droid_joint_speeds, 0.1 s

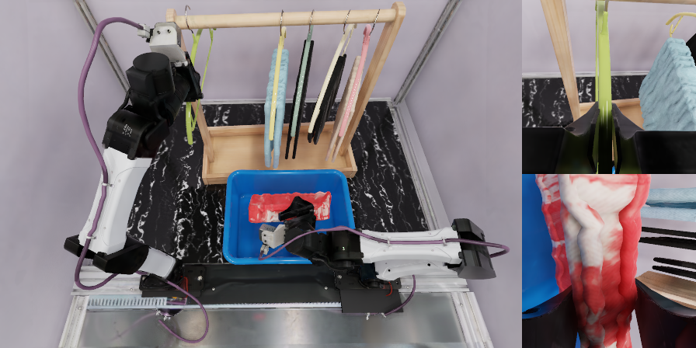R joints 84 61 38 -20 48 -44, 167 -75 183, 80 40 -44, 47 3 88, 50. L joints -26 84 118 -44 -18 -11, 368 180 498, 98 -13 -16, -11 -99 13, 11. Camera -165 22 957, 50 0 -87, -1 -100 -1

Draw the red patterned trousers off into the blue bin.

[0.04, 0.05, 0.06, -0.31, -0.34, 0.45, 0.90, 0.04, -0.09, -0.39, 0.31, 0.04, 0.01, 1.00]
